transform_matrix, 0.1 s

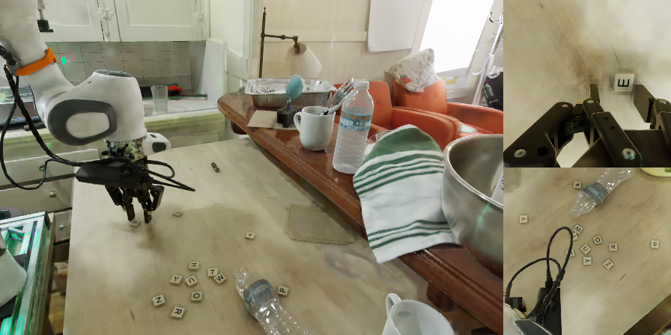R 305 68 17, 0 0 -100, -81 59 -1, 41. Camera 280 -588 474, 40 79 -46, 90 -43 3
matrix: -0.593 -0.805 0.004 0.305 -0.805 0.593 -0.003 0.068 0.000 -0.005 -1.000 0.017; gripper: 0.041

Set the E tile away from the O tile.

matrix: -0.611 -0.792 0.004 0.301 -0.792 0.611 -0.004 0.067 0.001 -0.006 -1.000 0.013
